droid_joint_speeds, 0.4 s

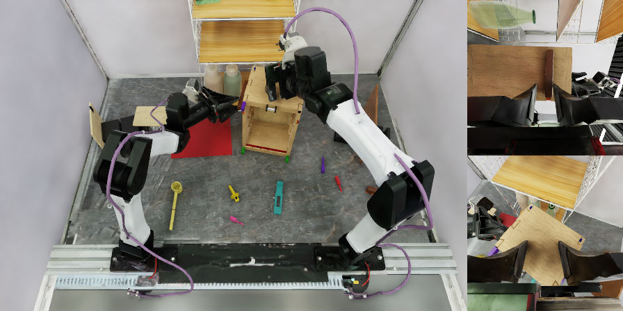R joints 25 93 91 -26 3 0, 433 -100 289, 82 35 -45, 39 -92 0, 70. L joints -18 109 57 48 35 -88, 435 30 202, 60 -80 -3, 3 -1 100, 35. Camera -189 12 955, 50 2 -87, 0 -100 -3

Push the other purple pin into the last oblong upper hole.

[0.00, 0.00, 0.00, 0.00, 0.00, 0.00, 0.16, 0.04, -0.07, -0.08, -0.01, 0.04, 0.02, 0.57]
